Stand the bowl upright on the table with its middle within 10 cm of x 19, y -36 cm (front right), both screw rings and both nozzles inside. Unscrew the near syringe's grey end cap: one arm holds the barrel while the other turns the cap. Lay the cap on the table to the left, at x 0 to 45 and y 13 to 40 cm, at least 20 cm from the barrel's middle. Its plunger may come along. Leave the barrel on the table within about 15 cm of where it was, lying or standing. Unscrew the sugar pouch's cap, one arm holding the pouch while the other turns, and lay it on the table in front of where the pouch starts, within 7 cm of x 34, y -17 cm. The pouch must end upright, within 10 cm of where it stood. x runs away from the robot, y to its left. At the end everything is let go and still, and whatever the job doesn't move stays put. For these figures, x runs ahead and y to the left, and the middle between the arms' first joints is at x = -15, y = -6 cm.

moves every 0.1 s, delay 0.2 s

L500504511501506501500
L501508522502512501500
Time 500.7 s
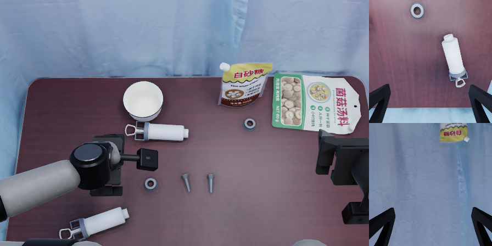C567 R569669315499562579400499499089e608690231 L459741317499600498502498400089e407653265

L502513538504522502488
L504517549505529503488
L503519554506530503486
L505518556507530502493
L505519555506530502489
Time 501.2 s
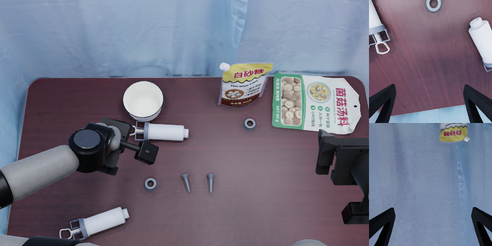C567 R569669315499562579400499499089e608690231 L458748334495600505467503406074e409657272

L506521554505530502492e520521529
L508519554506529502488e523521530
L510516552507528502493
L511509540505521500494
L510509525503514499500
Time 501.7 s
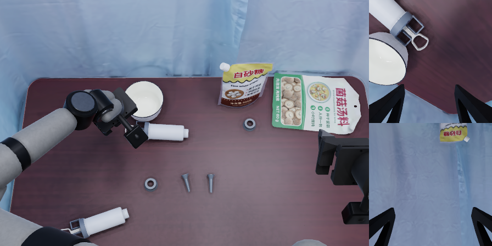C567 R569669315499562579400499499089e608690231 L457758362495598518422507437055e417666284

L508506512501507499500
L506501504
L505498502
L504498502
L504498502
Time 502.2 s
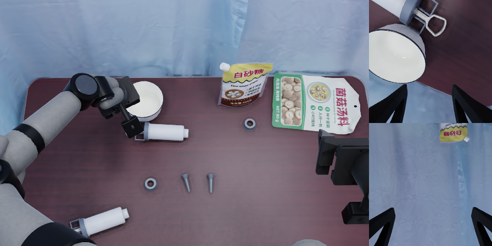C567 R569669315499562579400499499089e608690231 L458761371497597522413508452050e423671291

L504498502
L503499501
L502500500
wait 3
L501513503
L502527506
L503543507500501500491
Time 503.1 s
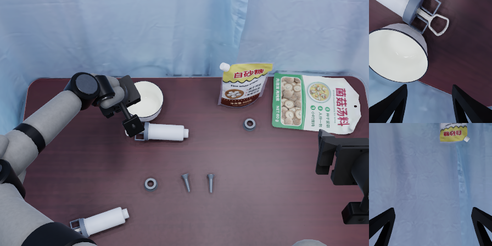C567 R569669315499562579400499499089e608690231 L459761372498597523413509452050e424672291

L504550508500501500491
L505538506500500499495
L507525503
L504510503500501500484
L500502502500500500484
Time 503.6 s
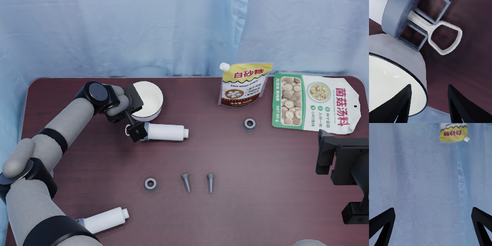C567 R569669315499562579400499499089e608690231 L459779375498597522413509452041e433683295

L499500501500500500493
L497500501
L498500501
hold
L499500501501500501477
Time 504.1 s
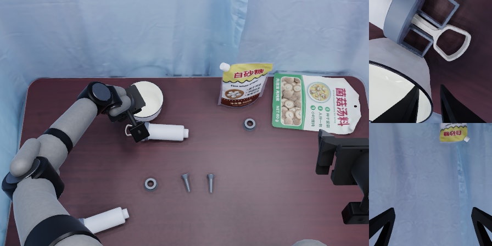C567 R569669315499562579400499499089e608690231 L460782376499598522413510452024e435685296

L499500501500500500477
L499500501500500500491
L498501499500500501494
L498501498500500501495
L499501499500500501495
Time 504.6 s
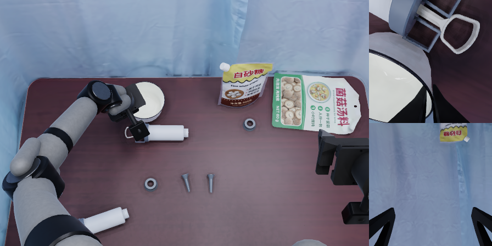C567 R569669315499562579400499499089e608690231 L460781377499597523413510452006e435685297

hold
hold
hold
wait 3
L500488499
L500475499
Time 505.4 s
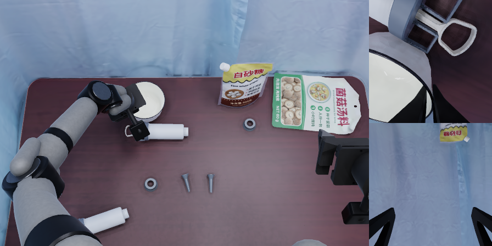C567 R569669315499562579400499499089e608690231 L461781377499597523413510452006e435684296

L506454498500501500495
L513438500
L535452492503504499495
L550476482502507499495
L562496469499509499495
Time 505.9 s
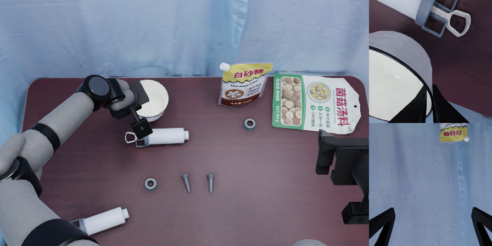C567 R569669315499562579400499499089e608690231 L465765373498597522412508454006e428677294

L563498471500508499495
L565493476501507498495
L566493476501508498495
L566494474501508499495
L566495472500508499495
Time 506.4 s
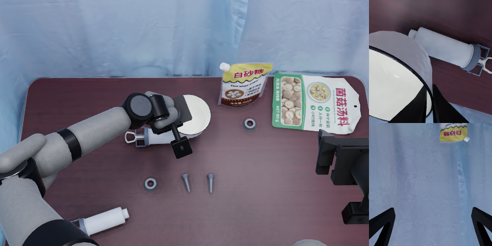C567 R569669315499562579400499499089e608690231 L494763359501598522406509466006e431677295

L567495472500508498495
L567494473501508498495
L568494472501508498495
L568494471500509498495
L567496472500508499495
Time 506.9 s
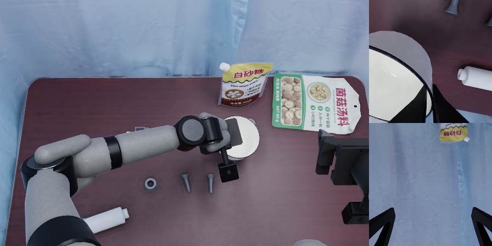C567 R569669315499562579400499499089e608690231 L526763344504597522403508479006e445683300

L565497473501507499495
L557513476500507499495
L548530479500506499495
L526538488499503499495
L512535494
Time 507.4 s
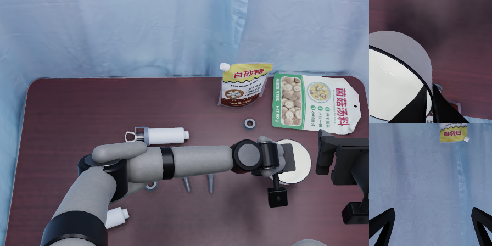C567 R569669315499562579400499499089e608690231 L555767331506597522401508492006e465691301

L505523501
L506513501
L506504499
L501503498
L499502499
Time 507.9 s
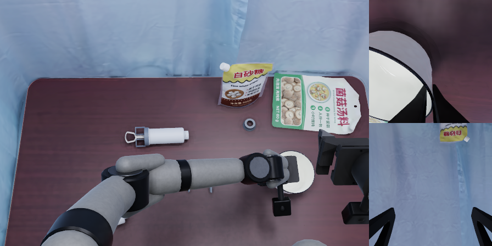C567 R569669315499562579400499499089e608690231 L560781330508597522401509493006e474697298

L499502499
L499502499
L499502499
L499502500
L499502500
hold
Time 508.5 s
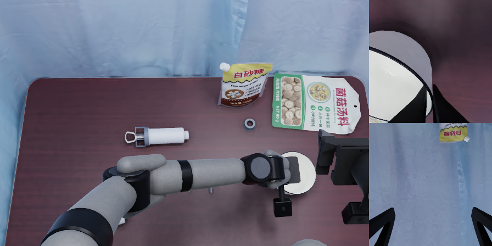C567 R569669315499562579400499499089e608690231 L561781329508597522401510494006e474697298

L498502500
L498501500500500500529
L498502500500500500529
L499501500500500500522
L502498500
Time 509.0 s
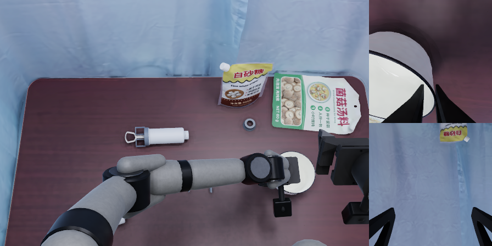C567 R569669315499562579400499499089e608690231 L560781329508597521401509494021e474697298

L502498500
L501498501
hold
L501486500
L500473500
L480462503498497498500
L459458507496494496500
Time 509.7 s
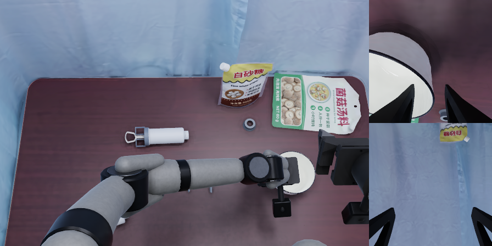C567 R569669315499562579400499499089e608690231 L560779328509597521401510495034e471696299

L439463514496492496509
L434467514495492496509
L435468511494492495509
L437466511495492494505
L437466506495493494508
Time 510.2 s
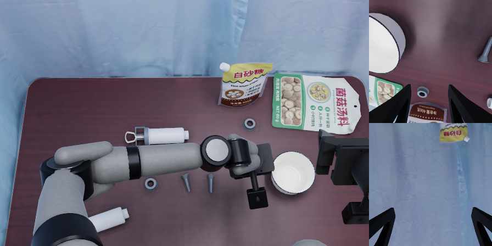C567 R569669315499562579400499499089e608690231 L539759328517598512403518487043e446686299

L437466504495493494506
L438466500495493494508
L438466497494493494506
L439466491494493494508
L439466490495493494506
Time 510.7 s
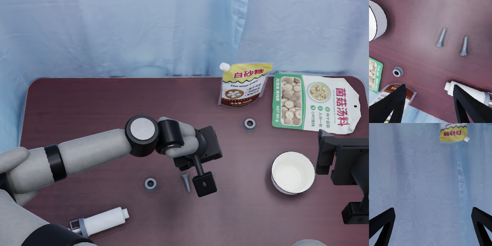C567 R569669315499562579400499499089e608690231 L510742327528596503408528474054e419668285

L441467484495493494508
L441468482495493495505
L443469477495493495507
L444469476495493494506
L445469472495493494508
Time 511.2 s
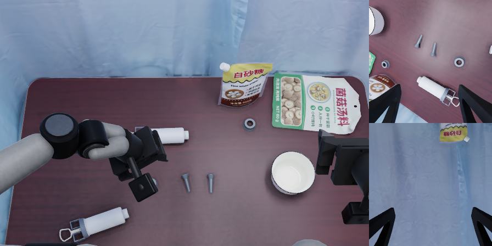C567 R569669315499562579400499499089e608690231 L481726317540591495415535460066e406647261

L444471472495493495506
L445474474495492496507
L449475474495493495505
L463481480496495496500
L474488488497496498500
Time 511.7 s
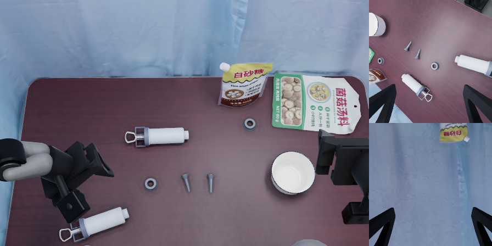C567 R569669315499562579400499499089e608690231 L456711302552585491424540449077e408631239

L489494494
L494499498
L497500500
L497500500
L498500500
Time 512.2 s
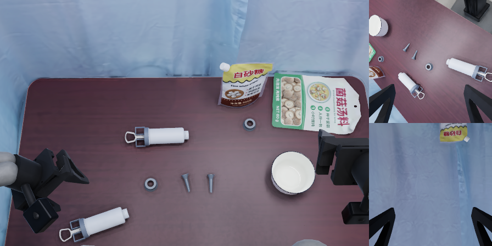C567 R569669315499562579400499499089e608690231 L447707297556583490428542444078e410628233

L497500500
hold
hold
hold
hold
Re500500500
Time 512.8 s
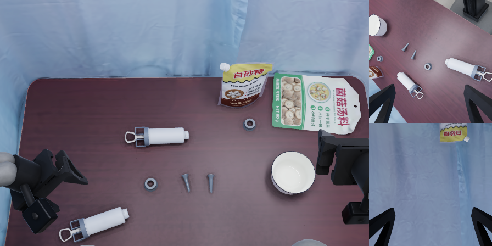C567 R569669315499562579400499499089e608690231 L447707297555583490428541444078e410628233

R502500502500501502500e500501501
R503499504500501504500e500502502
R506498506499502506500e500503502
R507496508500503508500e500503504
R509496510500504510500e500505504
R511497511499505511500e499506505
R512497513499505513500e499507506
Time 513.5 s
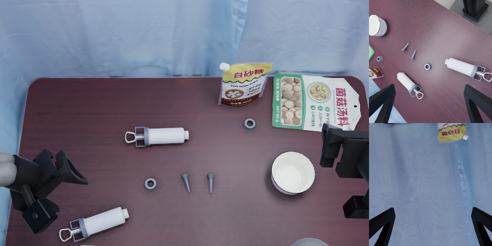C567 R571669318496563577400491502089e608691232 L447707297555583490428541444078e410628233

R513497515499505514500e499508507
R514498517499506516500e499508508
R514499518499506517500e499509509
R514501520498506518500e498509511
R514502522497505519500e498509513
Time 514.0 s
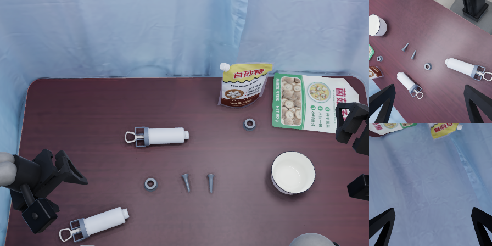C567 R577669325488564576405470511089e608694235 L447707297555583490428541444078e410628233

R513503523497505519500e498509514
R511505525496506520500e497510515
R508509527495505520500e496511516
R506511529495504521500e495511518
R502513531494504521500e494510519
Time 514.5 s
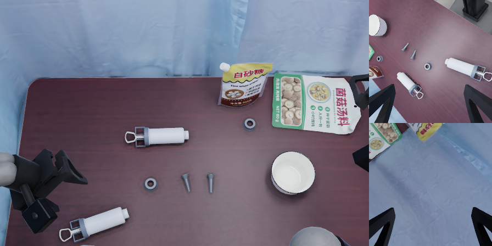C567 R583674338472564572425439525089e607700242 L447707297555583490428541444078e410628233

R497516532493504520500e494510520
R491518533492503520500e493509522
R485519533491502519500e492509524
R478521534490501518500e491507525
R471522533490499517500e490506526
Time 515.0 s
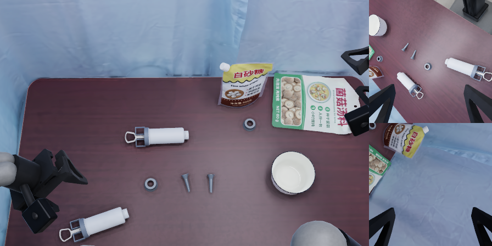C567 R580684354453561563452422540089e604705252 L447707297555583490428541444078e410628233

R464523532489498515500e488505527
R457523530488498514500e487504528
R449522526487497512500e486502528
R443523522487496509500e485500528
R437522518487495507500e485498528
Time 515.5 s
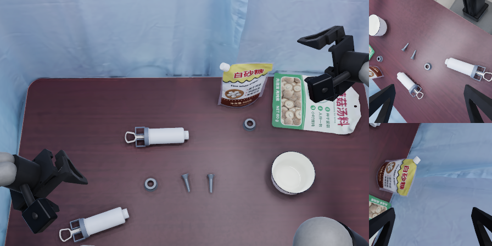C567 R561700369435559547472423558089e598707265 L447707297555583490428541444078e410628233

R434521512488494505500e484496528
R431521506488493503500e483495527
R430522500488493500500e482494526
R430523494489492498500e481492525
R431522487491492496500e481491524
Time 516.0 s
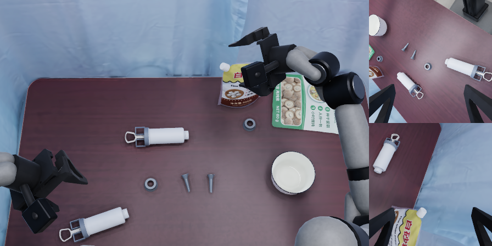C567 R526715373426563523470439573089e590706278 L447707297555583490428541444078e410628233

R435523482492492493500e481490522
R439524477493491491500e481488522
R445525474494491490500e481487521
R451526471496492488500e481487518
R458527469498492487500e482487516
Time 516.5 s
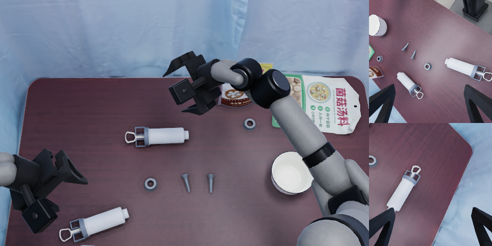C567 R492730362432574498451457576089e580702289 L447707297555583490428541444078e410628233

R465527468499492487500e483486515
R474528469500493486500e483486513
R481528471502493486500e484486512
R487527473503493486500e485486511
R493527477504493486500e485487510
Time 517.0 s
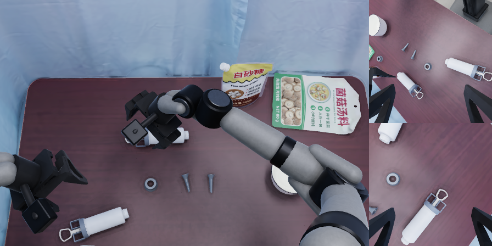C567 R474747343454588486432475569089e571696296 L447707297555583490428541444078e410628233

R497525480505494486500e486487508
R501523483506494487500e488488507
R504521486507494489500e489489506
R508519490507495489500e491489505
R510517492506496490500e491490505
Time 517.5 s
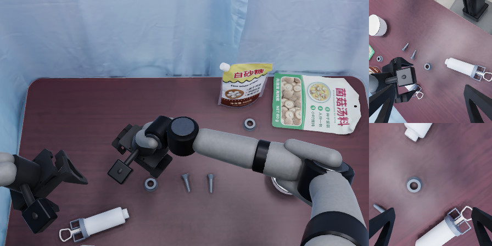C567 R472761329479597488419490558089e564690300 L447707297555583490428541444078e410628233

R509514495506496491500e492491504
R508511498506496493500e493492503
R508509499505497494500e494494503
R507507500504498495500e495495502
R505505501503499496500e496496501
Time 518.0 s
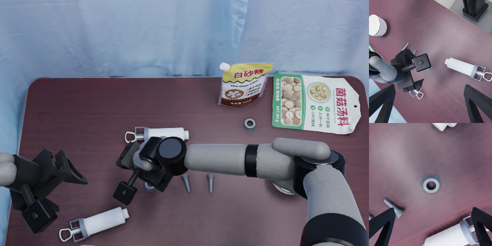C567 R477770324496600496414499550089e561686302 L447707297555583490428541444078e410628233

R502502502503499498500e498498501
R501500502e499498501
hold
hold
hold
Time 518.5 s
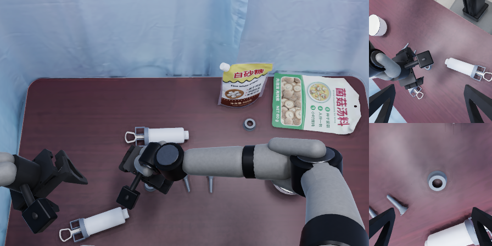C567 R479772324501600499413501549089e559684303 L447707297555583490428541444078e410628233

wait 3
R497510500500500500481
R495521500500500500481
R494535498499500500478
R493543494498500501488
R495534494499500501494
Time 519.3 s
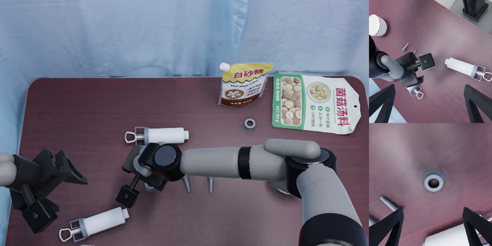C567 R479777326501600501413500550066e557687302 L447707297555583490428541444078e410628233

R497523495
R497515497
R498512499
R498507498499499500493
R498502498499499500493
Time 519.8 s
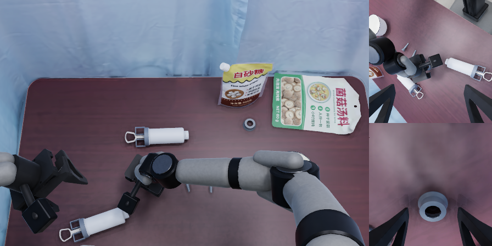C567 R478790325501600501413500550057e552694300 L447707297555583490428541444078e410628233

hold
hold
hold
hold
R500500500500500500460
R500501500500500500460
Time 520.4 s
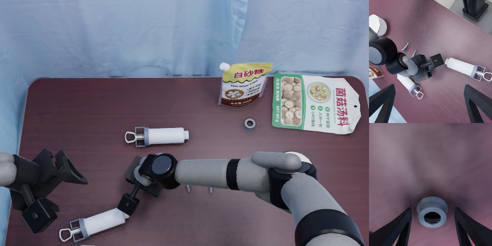C567 R477792325500600500413500549050e551695300 L447707297555583490428541444078e410628233

R500500500500500500465
R500500500500500500471
R500500500500500500471
R500500500500500500471
hold
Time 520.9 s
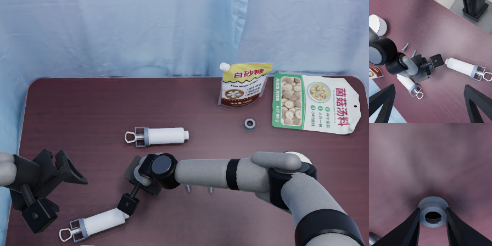C567 R477791325500600500413500549029e552694300 L447707297555583490428541444078e410628233

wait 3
R500487500
R500474500501500500490
R507453502503500498490
R517442504504501497490
R541454507504501497490
R561471508504501496490
R577491508504502495490
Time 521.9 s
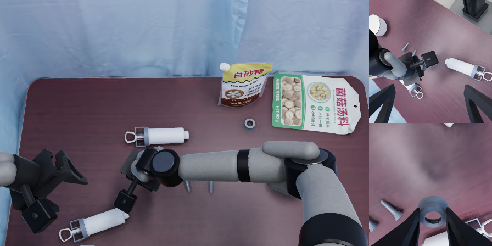C567 R479772324500600504412498548029e560685302 L447707297555583490428541444078e410628233

R576498507504502497490
R573500506503501498490
R573499507503501497490
R572499506504501497490
R571498505504501498490
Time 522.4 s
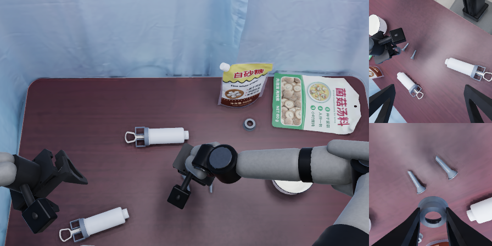C567 R513768327505599509413500549029e582669295 L447707297555583490428541444078e410628233

R572498505503501498490
R572498506503501497490
R572499506504501497490
R573499505504501498490
R570507505503501498490
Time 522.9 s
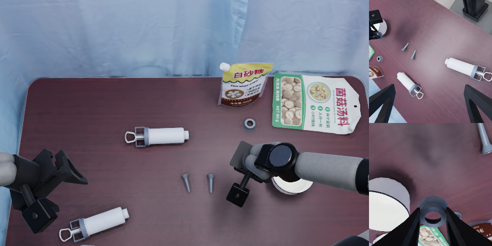C567 R548767329508599515412500548029e596658282 L447707297555583490428541444078e410628233

R567516506503502497490
R541534504
R514549500
R496542501
R494528502
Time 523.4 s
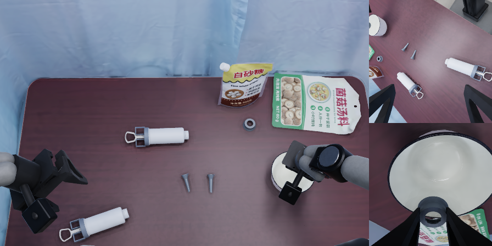C567 R578777333513597519414502550029e601657276 L447707297555583490428541444078e410628233

R499511504
R501502504
R500499503
R501498503
R501498503
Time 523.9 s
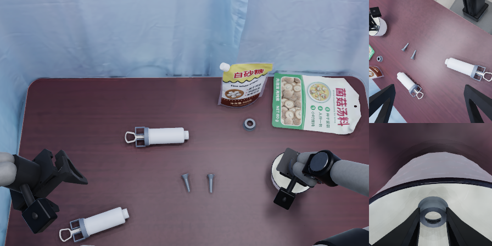C567 R577787333511598518413501549029e599666280 L447707297555583490428541444078e410628233

R501499503
R501499502
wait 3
R500500501500500500514
R500500500500500500508
R500500500500500500507
hold
hold
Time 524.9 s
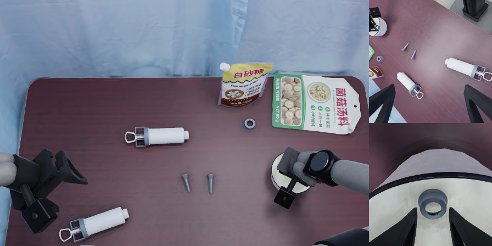C567 R577787333511598519413501550037e599665280 L447707297555583490428541444078e410628233

hold
R499487498501499500500
R498474497501498500500
R493456503503496498500
R489446509504494497500
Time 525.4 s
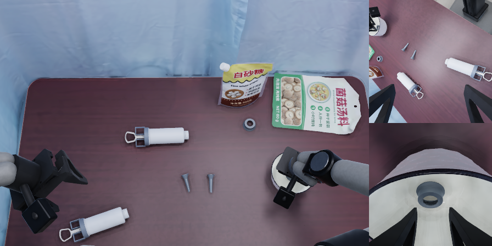C567 R576784333510597520412499548037e599663280 L447707297555583490428541444078e410628233

R472464527504494498509
R462487543503494497509
R450503546502493498512
R446508542501493499508
R457517538501495499509
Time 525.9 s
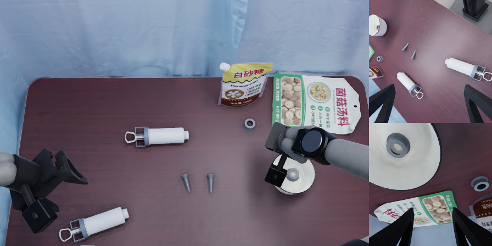C567 R564766348512595529408500540046e596656282 L447707297555583490428541444078e410628233

R464524537501495499506
R480529520499497499500
R490528507
R497518499
R500508498
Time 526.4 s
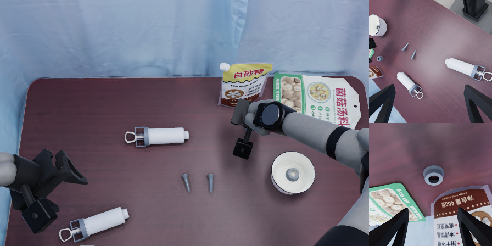C567 R548775366512594533406500534057e583669296 L447707297555583490428541444078e410628233

R499501498
R499501498
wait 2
R499512503
R498524507
R498530506
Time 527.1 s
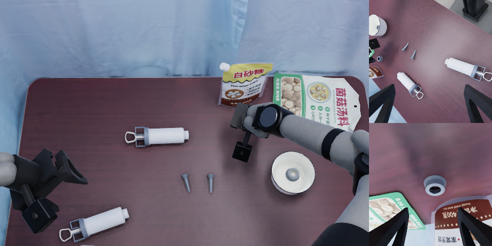C567 R548778366512594532406500534057e581672296 L447707297555583490428541444078e410628233

R497530502
R498522502
R499515502
R498508500500499500493
R498504499500499500493
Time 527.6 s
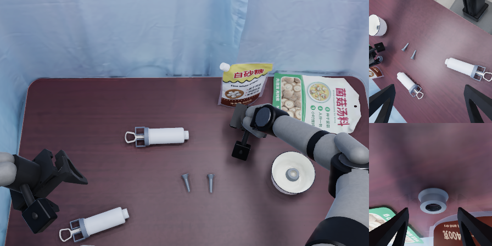C567 R549789370512594532406501534057e575680299 L447707297555583490428541444078e410628233

R499502499
R499502499
R500502498
R500502498
R500501499499500500460
